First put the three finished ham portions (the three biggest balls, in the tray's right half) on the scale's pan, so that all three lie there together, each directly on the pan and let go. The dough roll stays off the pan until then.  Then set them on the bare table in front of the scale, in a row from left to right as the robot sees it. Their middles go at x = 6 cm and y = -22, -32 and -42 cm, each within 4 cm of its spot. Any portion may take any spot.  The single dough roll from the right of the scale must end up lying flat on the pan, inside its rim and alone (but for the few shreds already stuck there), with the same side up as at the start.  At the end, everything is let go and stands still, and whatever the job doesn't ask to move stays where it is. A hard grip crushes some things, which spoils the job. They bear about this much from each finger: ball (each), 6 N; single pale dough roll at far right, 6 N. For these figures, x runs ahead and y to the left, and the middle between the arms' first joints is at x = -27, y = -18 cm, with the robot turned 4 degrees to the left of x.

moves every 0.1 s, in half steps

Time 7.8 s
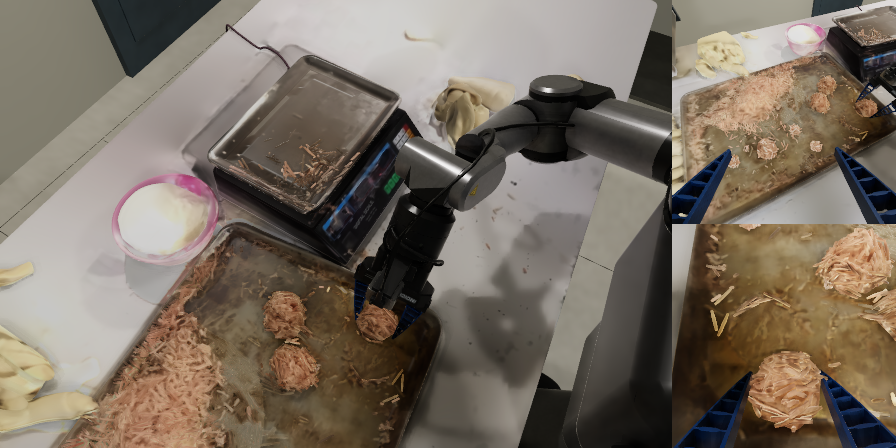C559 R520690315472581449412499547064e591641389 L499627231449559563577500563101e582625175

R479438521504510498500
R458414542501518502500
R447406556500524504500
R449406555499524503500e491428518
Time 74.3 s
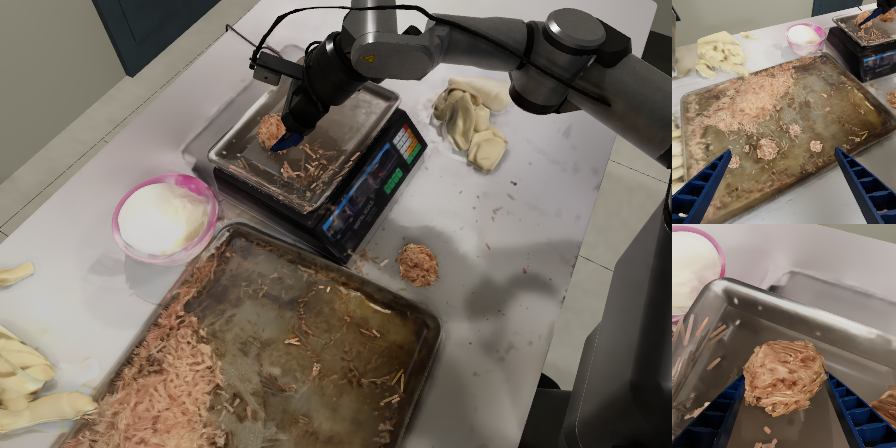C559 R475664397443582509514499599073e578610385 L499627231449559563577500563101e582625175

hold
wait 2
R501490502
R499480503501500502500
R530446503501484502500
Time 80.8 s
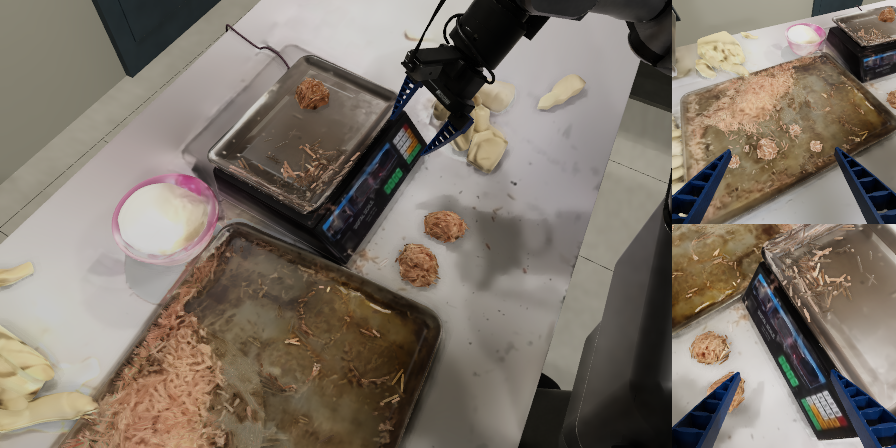C559 R532650387449582473451499587089e630606407 L499627231449559563577500563101e582625175

R484478503
hold
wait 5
R493498508498504501500e496502500
R472496525496512502500e482506500
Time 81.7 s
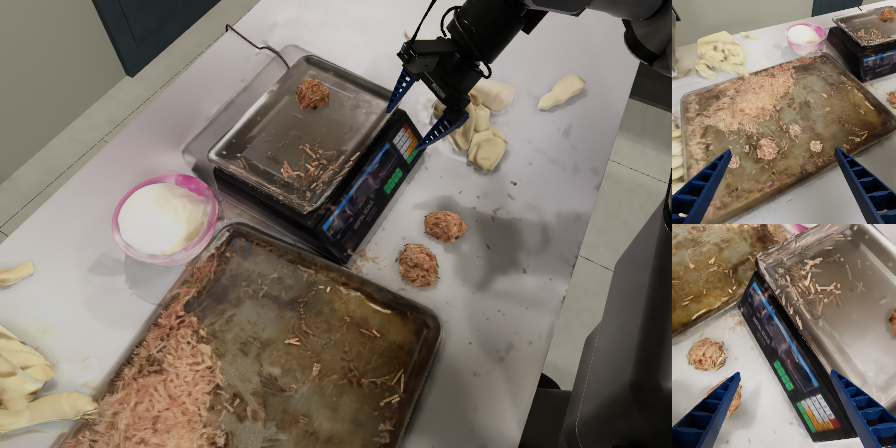C559 R530649389448581474454499589089e628606407 L499627231449559563577500563101e582625175

R445496546497522504500e462512498
R422498564495530504500e443516496
R408500573495536504500e428516492
R403504580495542503500e417514484
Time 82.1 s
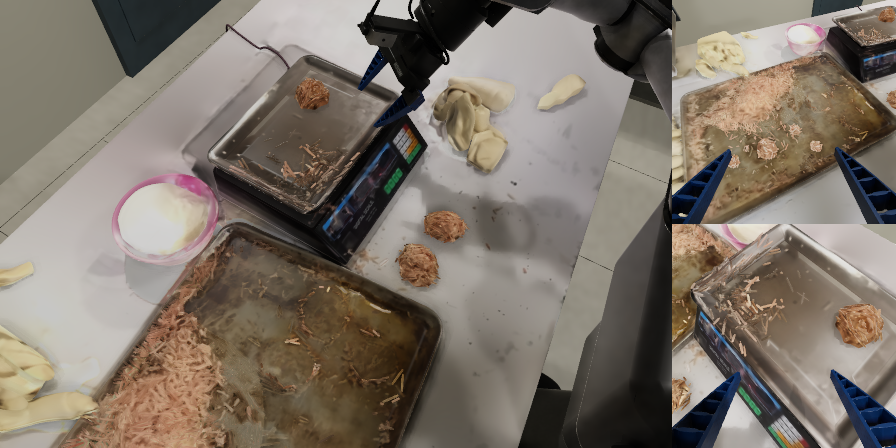C559 R516649401442580483473500596089e618609407 L499627231449559563577500563101e582625175

R404508577496544500500e412508478
R412512571497544499500e410502470
R423512561501540497500e415498465
R438512552503536496500e422496462
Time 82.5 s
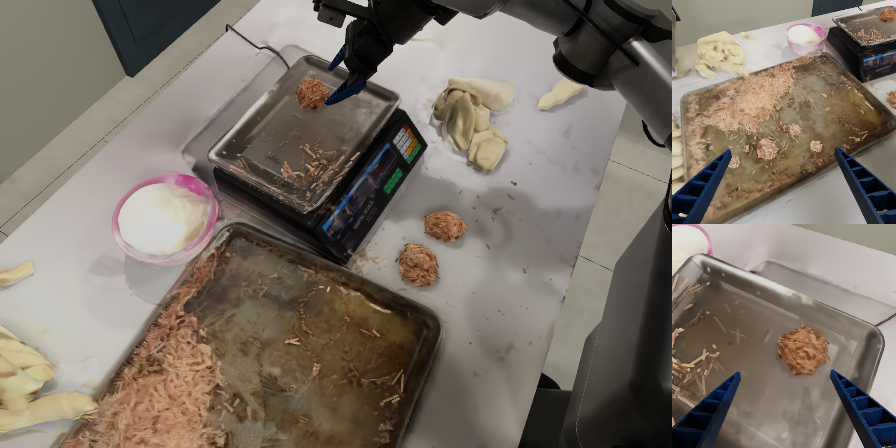C559 R497653418441581504509501600089e599610400 L499627231449559563577500563101e582625175

R453510540503530496500e436494464
R467506529503522496500e452492470
R481500516504514498500e471494481
R491498504e489498492
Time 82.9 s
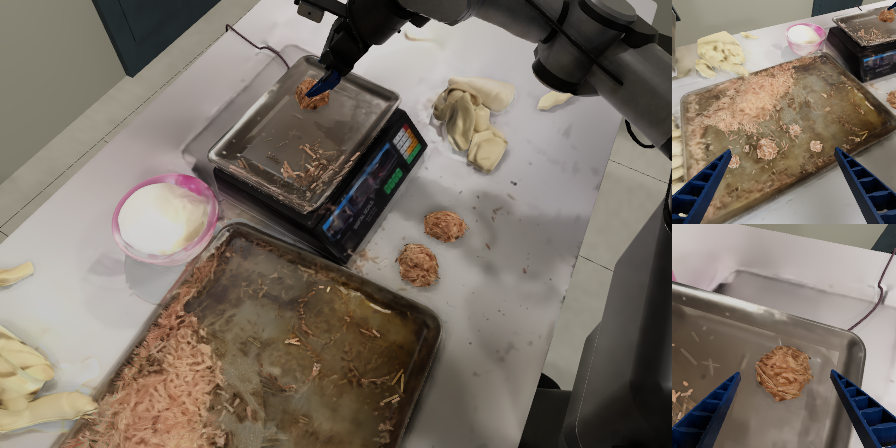C559 R491654423444582514523499597089e590609395 L499627231449559563577500563101e582625175

hold
hold
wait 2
R498508501
R497518499
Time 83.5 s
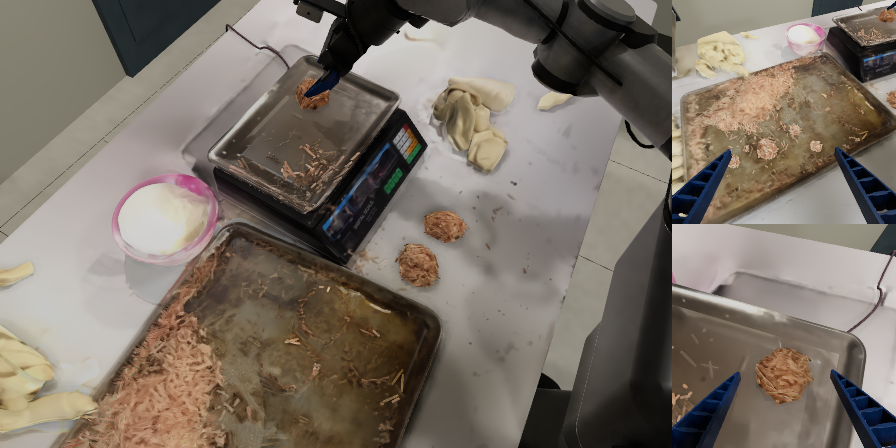C559 R491654423444581514523499597089e590609395 L499627231449559563577500563101e582625175

R499526498
R499526498
R499522498
R501520497
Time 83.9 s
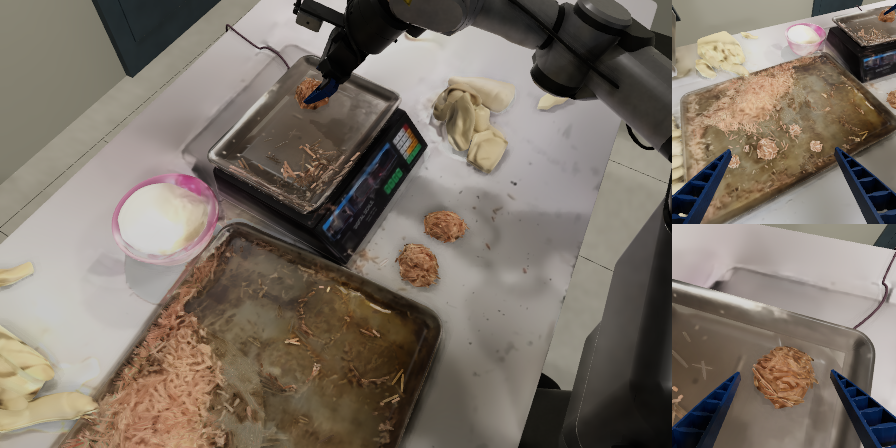C559 R491659423444582514523499597089e590611395 L499627231449559563577500563101e582625175

R501516497
R502514499498500501495
R500514500498500501495
R501512502500500500495
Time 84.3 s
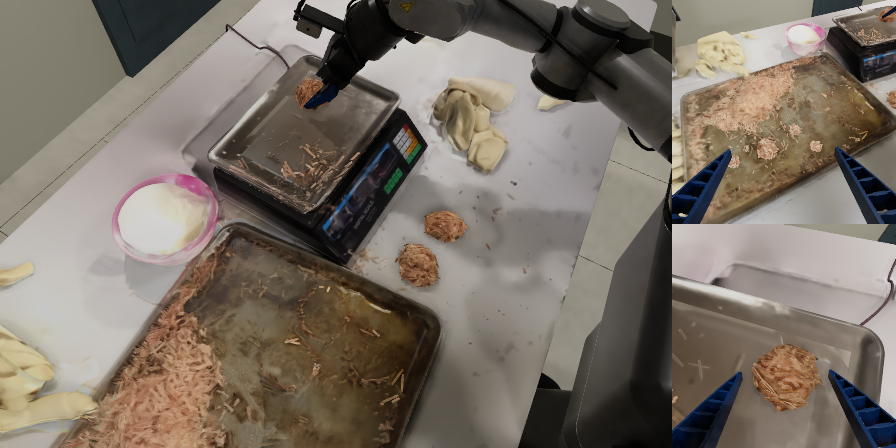C559 R490661423444581514523499597085e591613396 L499627231449559563577500563101e582625175

R501510502
R502512499
R502512499
R503510501
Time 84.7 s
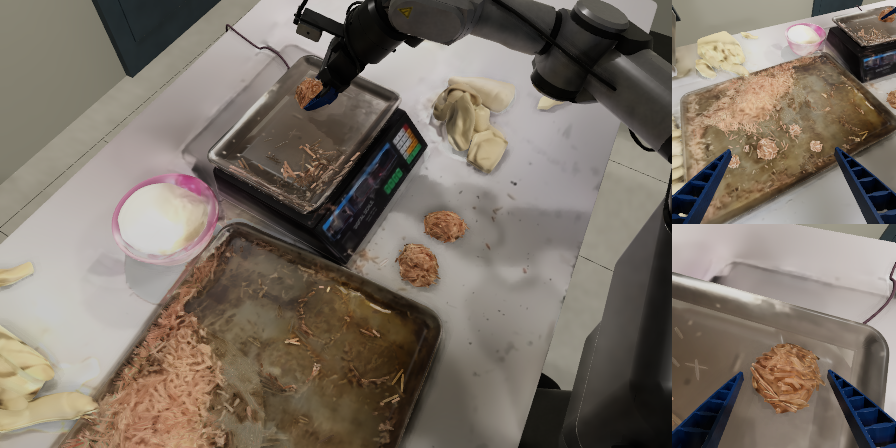C559 R490663423444581514523499597083e591614396 L499627231449559563577500563101e582625175

R503510501
R501510502
R501510502
R503510501
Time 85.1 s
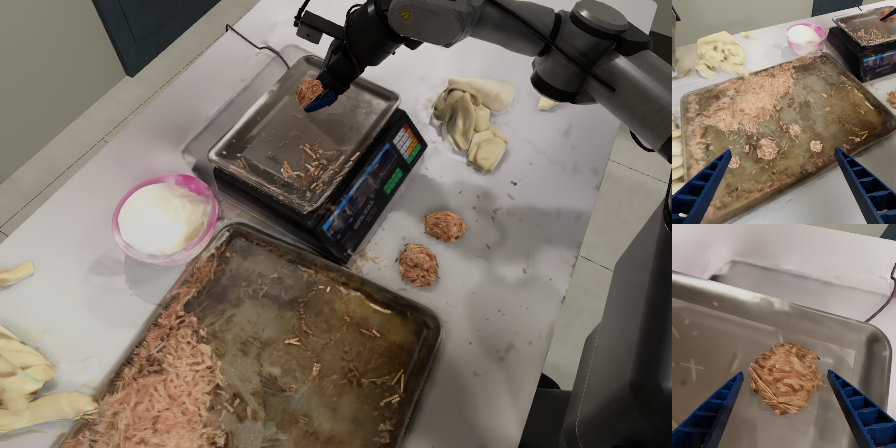C559 R490664423443581514523499597083e591614396 L499627231449559563577500563101e582625175

R502510499
R503506501499500498495
R501502502499500498495
R500500500500500500495
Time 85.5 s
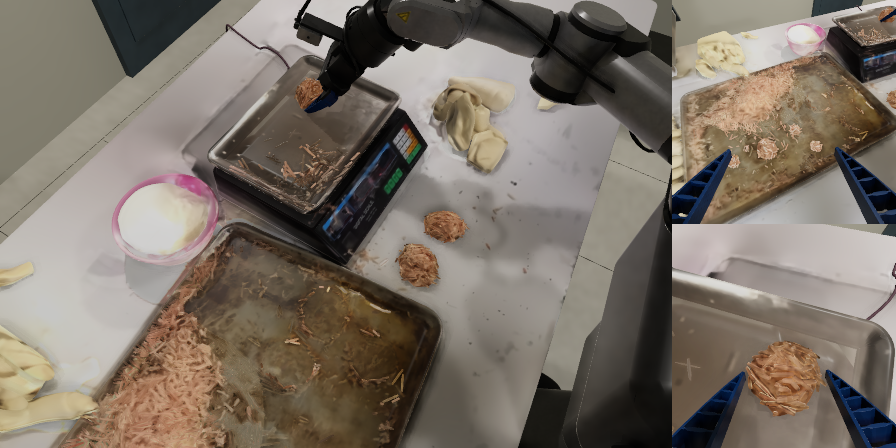C559 R491665423444582514523499597079e591615396 L499627231449559563577500563101e582625175

R501500497500500500495
R502502499500500500495
R502502504500500500495
R501502502500500500495
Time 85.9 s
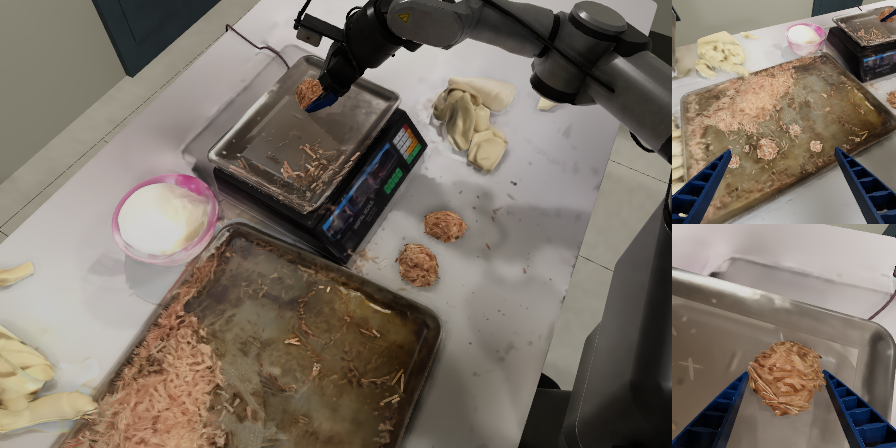C559 R491665423444582514523499597072e591615396 L499627231449559563577500563101e582625175

R501500502500500500495
R500500500500500500495
R500500500500500500495
R500500500500500500495
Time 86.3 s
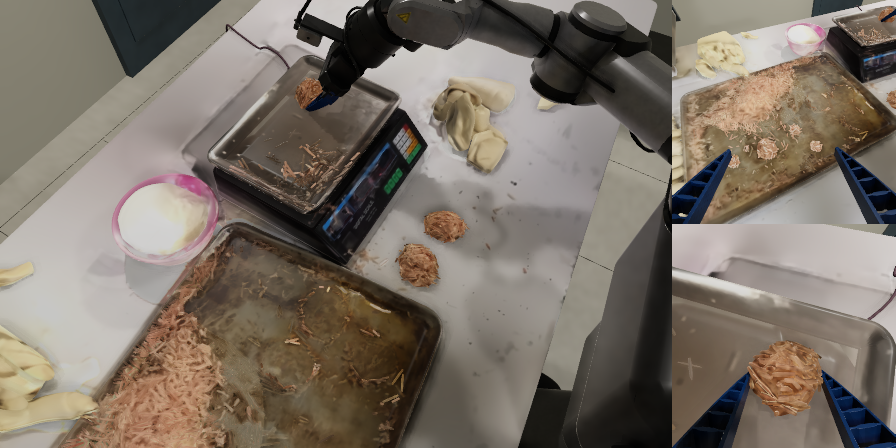C559 R491665423444582514523499597066e591615396 L499627231449559563577500563101e582625175

R500500500500500500495
R500500500500500500495
R500500500500500500495
R500500500500500500495
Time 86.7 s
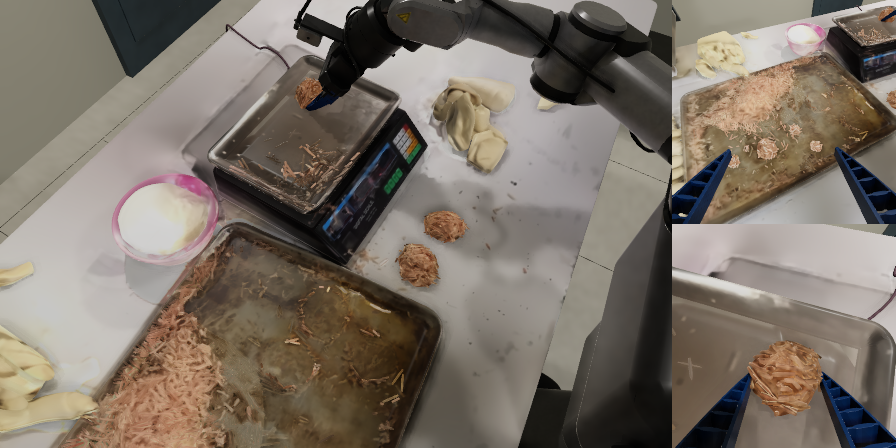C559 R491665423444582514523499597063e591615396 L499627231449559563577500563101e582625175

R500500500500500500495
R500494500500500500508
R500488500
R500488500
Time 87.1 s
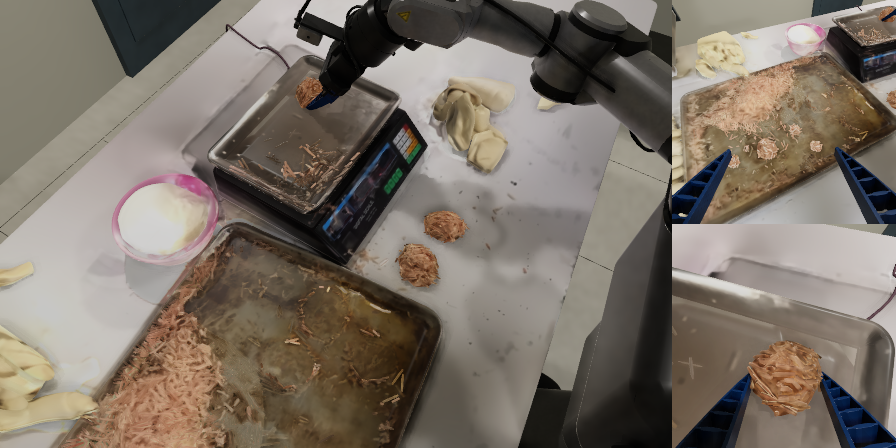C559 R491665423444582514523499597063e591614396 L499627231449559563577500563101e582625175

R500492500
R500496500
R499496498
R499496498
hold
R497496499
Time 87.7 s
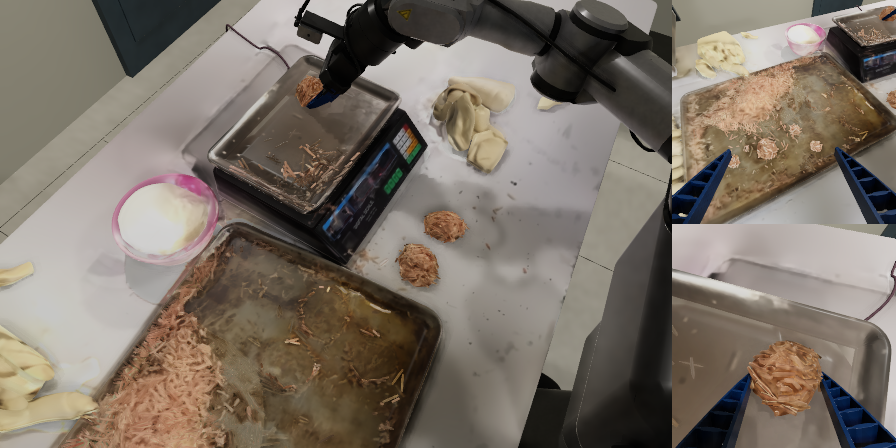C559 R491664423444582514523499597063e591614396 L499627231449559563577500563101e582625175

hold
hold
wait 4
R501492497
R500484496
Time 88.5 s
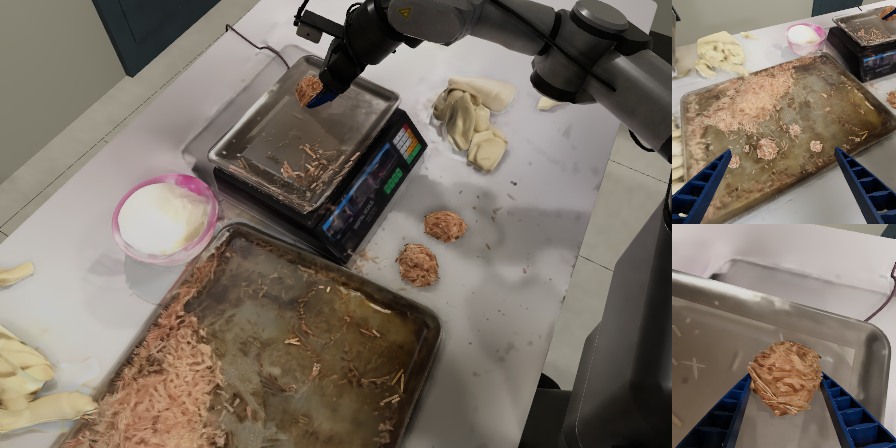C559 R491663423444582514523499597063e592613396 L499627231449559563577500563101e582625175

R523456487500494500500
R546434480500488500500
R556422482501488502500
R557426480501488502500
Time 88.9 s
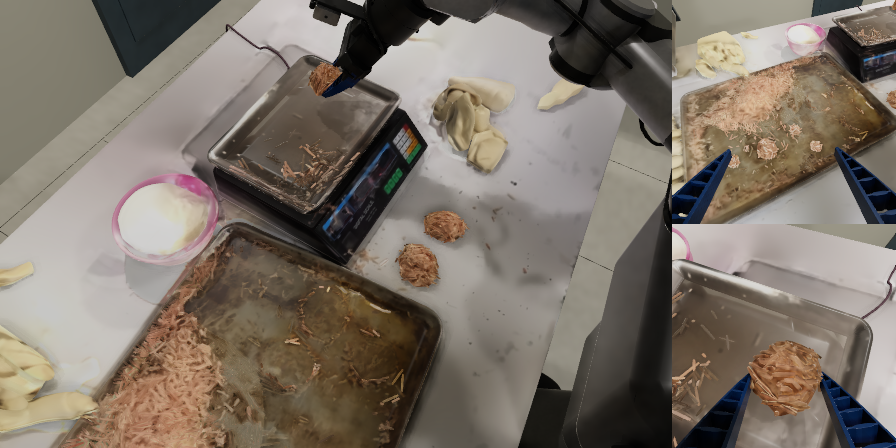C559 R498652419444582509516500599063e598609400 L499627231449559563577500563101e582625175

R532456489501492502500
R509486500
hold
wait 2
R504504500e503502501
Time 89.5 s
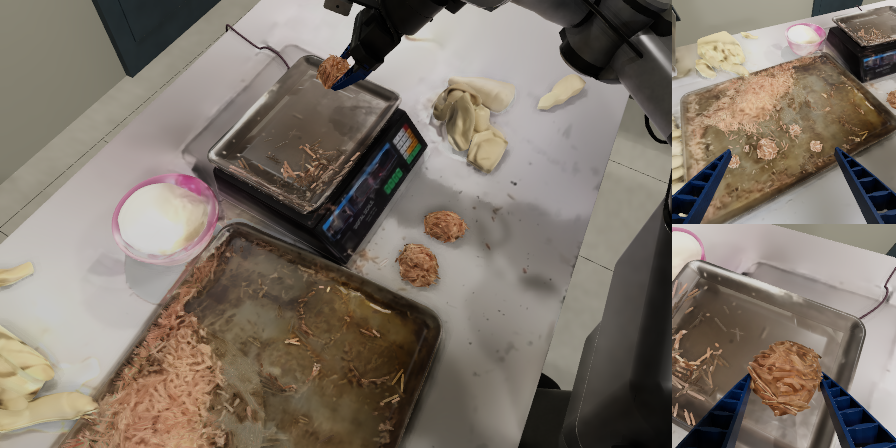C559 R502647417443582508512500599063e603607402 L499627231449559563577500563101e582625175

R511510495496496500500e509510505
R519518489491492500500e520518508
R530526484489492501500e531528514
R542528480487490502500e544534517
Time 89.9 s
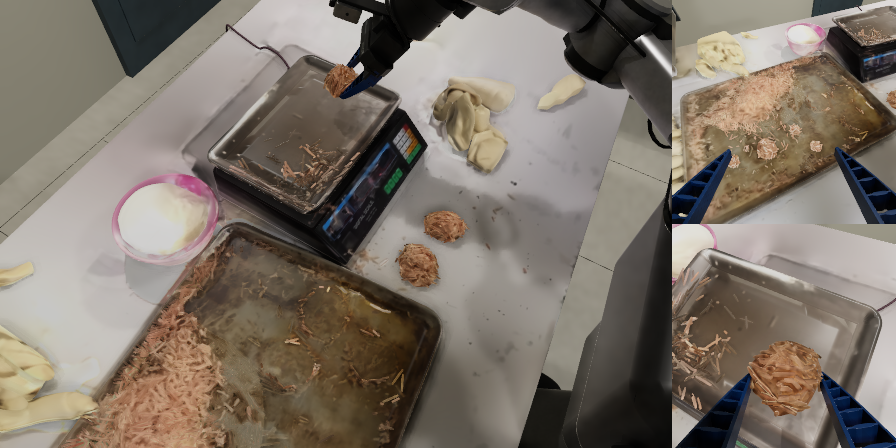C559 R506650414442581499506506600063e608611404 L499627231449559563577500563101e582625175

R551528478487486504500e552538517
R559524481488484503500e563538516
R569518482489484505500e569536514
R576512484492484506500e578532509
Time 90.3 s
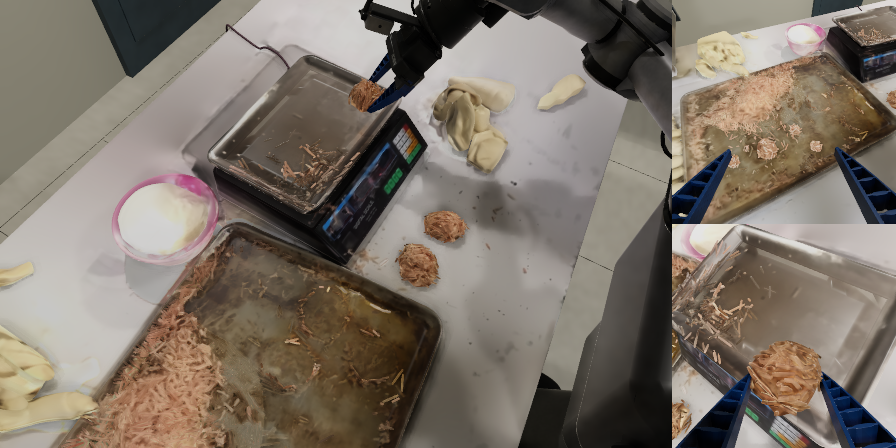C559 R519653409439578485493514599063e620618407 L499627231449559563577500563101e582625175

R583508485496484506500e582526505
R584502482500484504500e582518501
R585498479506484504500e581508497
R584496476508482503500e579500493
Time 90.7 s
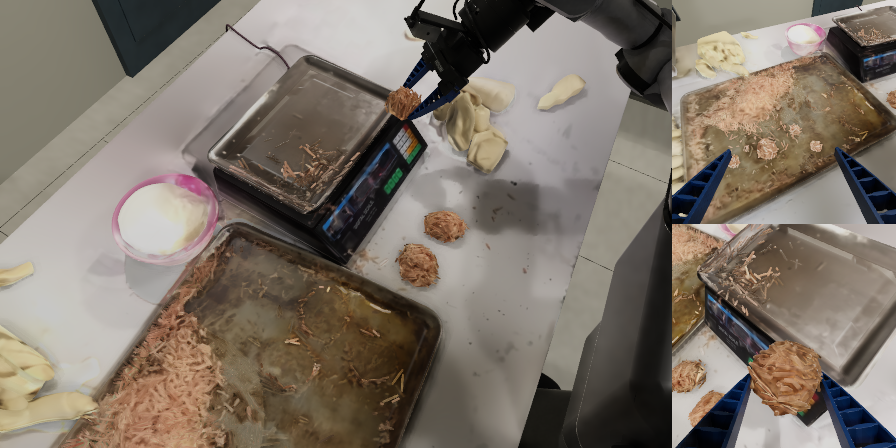C559 R533653405438576479482512598063e635621407 L499627231449559563577500563101e582625175

R582496472511480499500e572492492
R577498470512480497500e564486490
R570498465512480497500e555482489
R561502466513480496500e548480488
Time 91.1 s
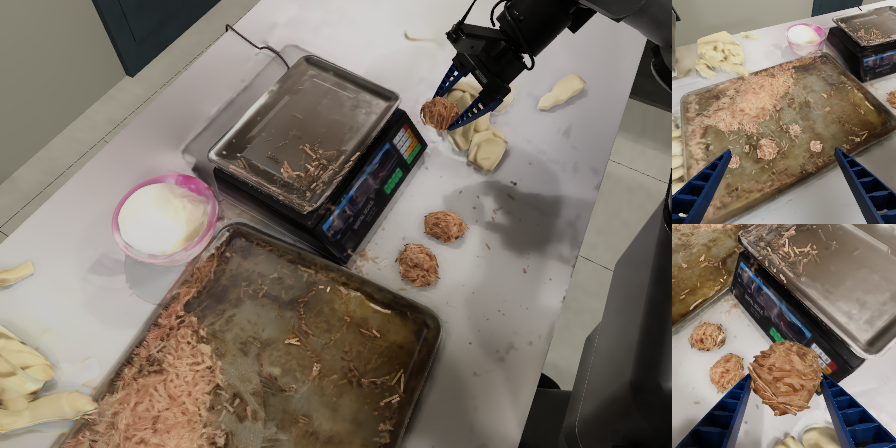C559 R548651398442578476467505594063e648619405 L499627231449559563577500563101e582625175

R553504468513482494500e538478491
R542504471508486494500e527480492
R530504479506488495500e519486493
R519504489505494496500e512492497
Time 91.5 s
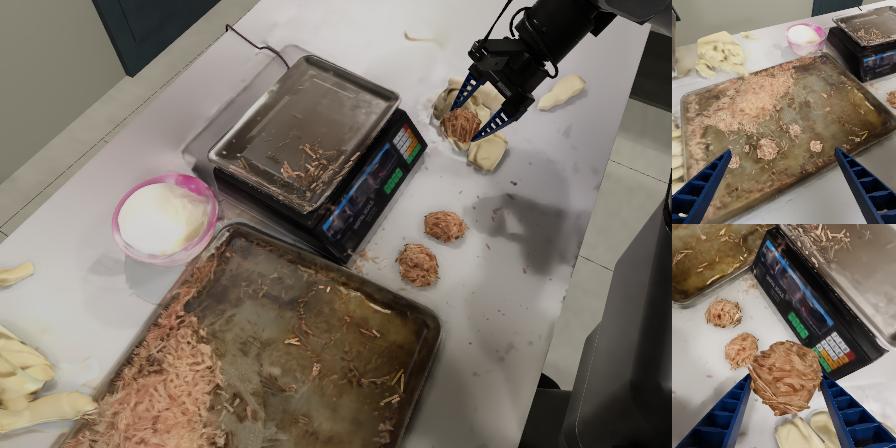C559 R557652391448581475456499590063e653615404 L499627231449559563577500563101e582625175

R509502496e505498497
hold
hold
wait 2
R503526501e505518497
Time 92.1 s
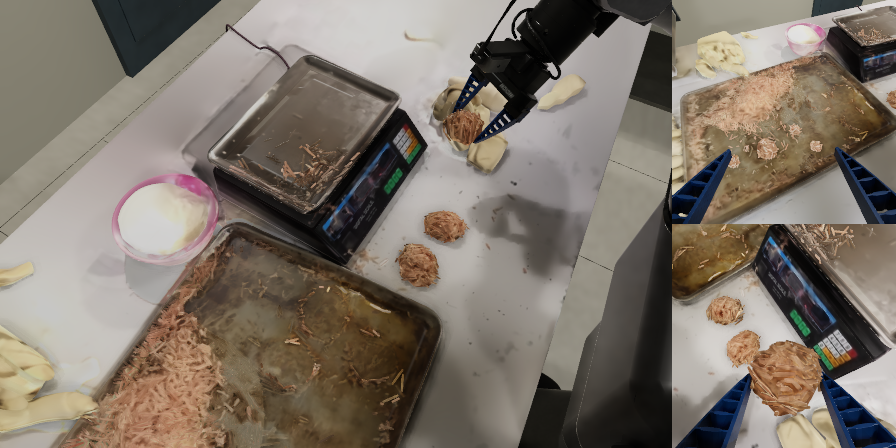C559 R558652391448582475455499589063e655617403 L499627231449559563577500563101e582625175

R513588500500498500500e521556488
R531652490e543590470
R550678474495500498500e561600451
R557656462495502498500e563586441
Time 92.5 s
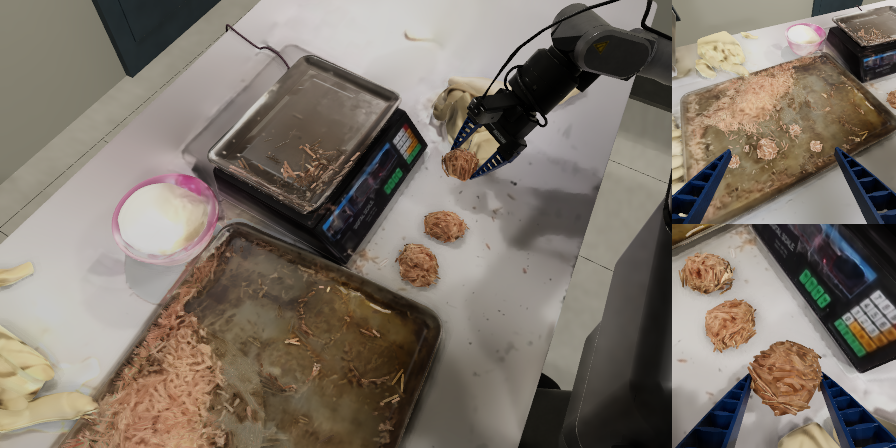C559 R563677391448582476454497589063e662630398 L499627231449559563577500563101e582625175

R544600466e546554453
R521542479e520522477
R504510494
hold
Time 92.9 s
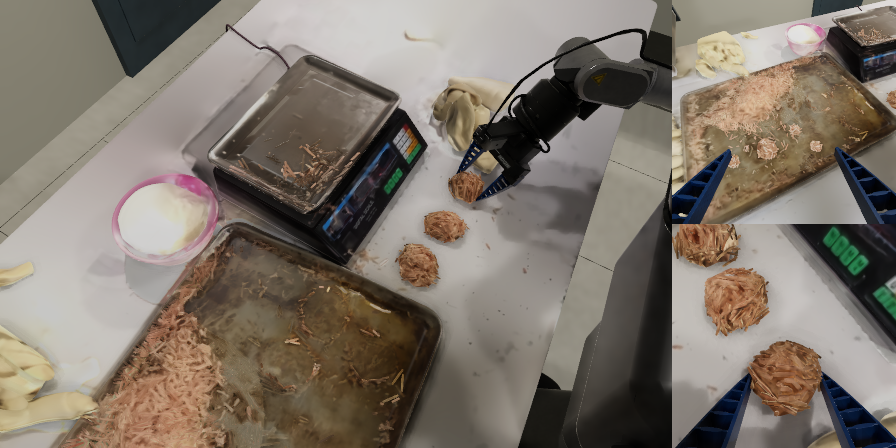C559 R569689387448582475455499589063e667637392 L499627231449559563577500563101e582625175

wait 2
R497506499
R497510499
R497512499
R497510499
